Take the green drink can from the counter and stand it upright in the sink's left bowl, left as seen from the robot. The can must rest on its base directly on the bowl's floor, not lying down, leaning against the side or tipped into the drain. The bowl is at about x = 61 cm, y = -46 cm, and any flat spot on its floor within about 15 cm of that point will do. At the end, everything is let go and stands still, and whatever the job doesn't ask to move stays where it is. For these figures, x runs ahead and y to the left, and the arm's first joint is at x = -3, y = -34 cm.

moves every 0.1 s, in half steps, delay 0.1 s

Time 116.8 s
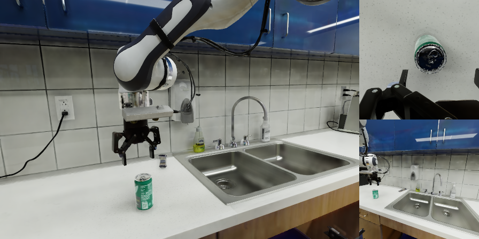C508 R466554386501600500418501443087e562441334

R513596503
R507604501
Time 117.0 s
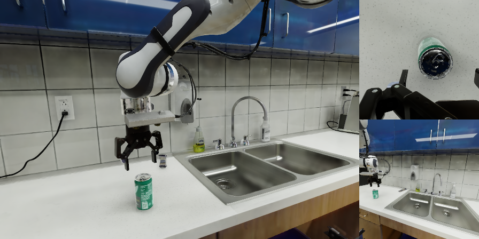C508 R468560387502600499418501443087e561442335

R501594498
R497580498502500507500
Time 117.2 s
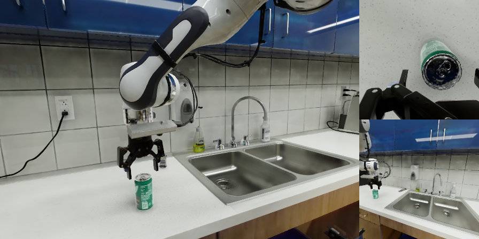C508 R469567387503600499418502443087e559444337

R496558499502500507500
R497540498503500505500
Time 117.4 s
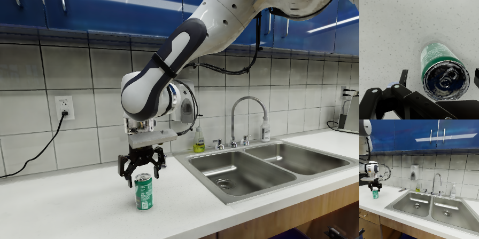C508 R469573387502600499418501442087e558446339

R498522499
R497512498
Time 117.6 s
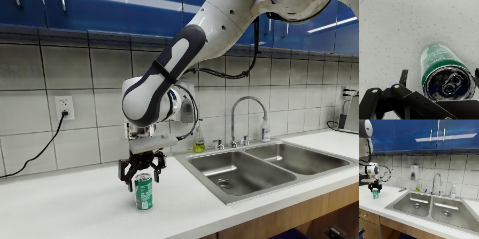C508 R469576387502600499418501442087e557448340

R497506498
R498504499
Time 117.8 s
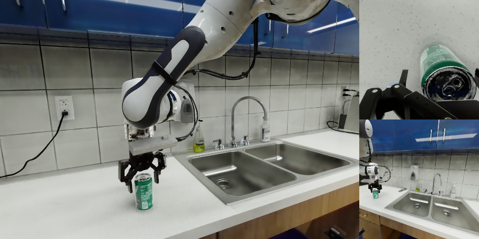C508 R469576387502600499418501442087e556448340

R498504499
R498504499
R501504498
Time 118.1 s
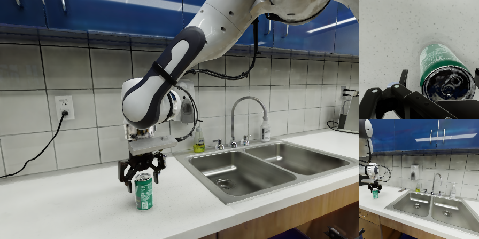C508 R468576387501600500418501442087e556448340

R502504497
R504500498
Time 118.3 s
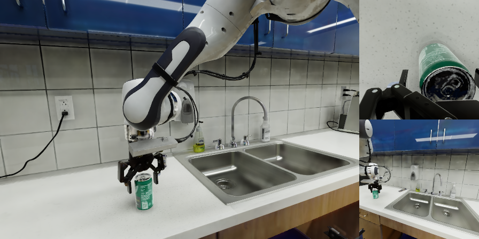C508 R468577387501600500418500442087e556448340

R504498498
R503496500
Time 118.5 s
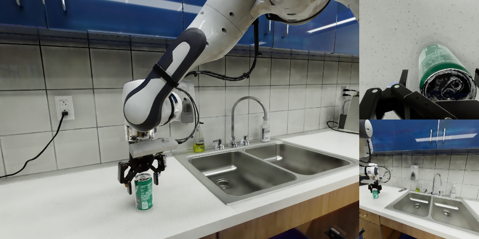C508 R468578387500600500418500443087e556448340

R503494500
R503494500
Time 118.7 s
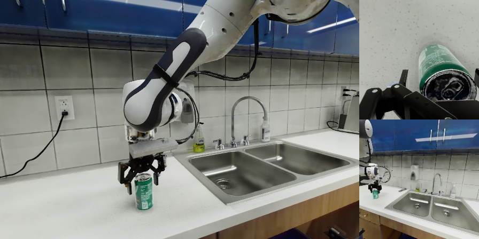C508 R468578387500600500418500443087e556448340

R503496500
R503496500
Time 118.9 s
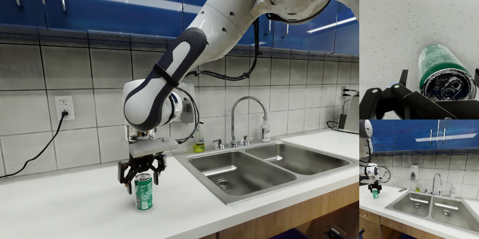C508 R468577387500600500418500443087e557448340

hold
hold
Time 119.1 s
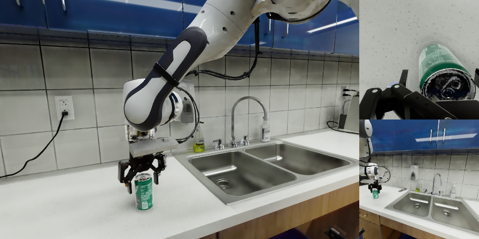C508 R468577387500600501418500443087e557447340

hold
hold
R500502500498500499460
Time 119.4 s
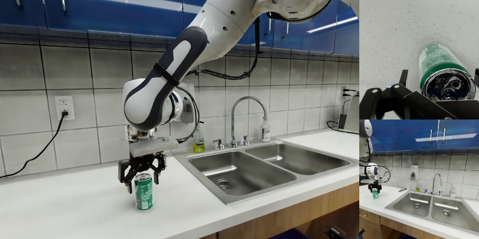C508 R469577387500600501418500443087e557447340

R500502500498500499460
R500502500498500499460
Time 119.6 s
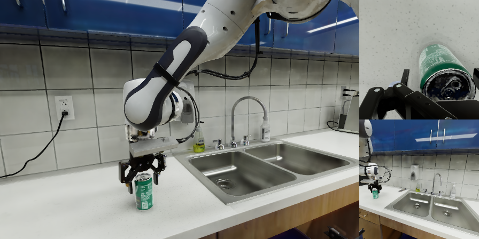C508 R469577387500600501418500443074e557447340

R500500500498500499460
R500500500498500499460
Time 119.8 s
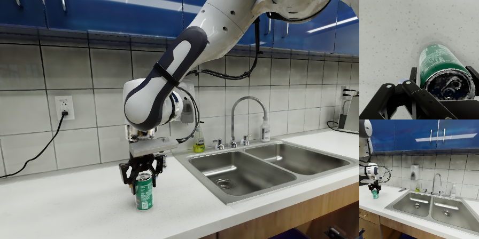C508 R469577387500600501418500443062e557447340

R500502500498500499460
R500502500500500500460
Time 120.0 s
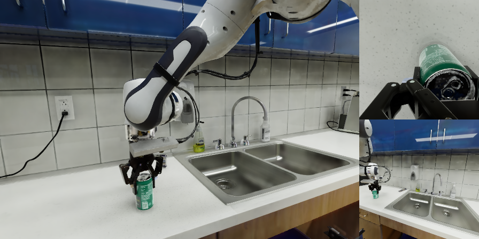C508 R469577387500600501418500443058e557447340

R500502500500500500460
hold
